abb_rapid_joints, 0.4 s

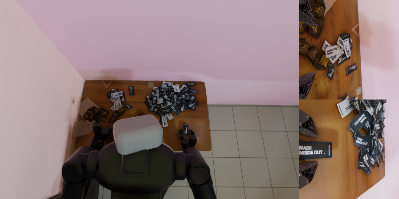R joints 58 -19 -2 -118 -21 1 -9, 214 -318 9, 78 -6 -62, -8 -100 1, 54. L joints 59 13 4 -144 12 26 2, 274 230 116, 82 -11 -57, -13 -99 1, 92. Camera 41 -44 1268, 31 0 -95, 1 -100 1
T_ROB_R: MoveAbsJ [58.4,-19.0,-2.3,-117.8,-20.8,0.7,-9.2], vmax, fine, tool0;
T_ROB_R: g_MoveTo 54.2;
T_ROB_L: MoveAbsJ [58.7,12.9,4.0,-144.2,11.9,25.7,2.3], vmax, fine, tool0;
T_ROB_L: g_MoveTo 92.4;

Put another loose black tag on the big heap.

T_ROB_R: MoveAbsJ [57.8,-20.2,-1.5,-116.9,-21.6,-0.4,-10.1], vmax, fine, tool0;
T_ROB_R: g_MoveTo 25.7;
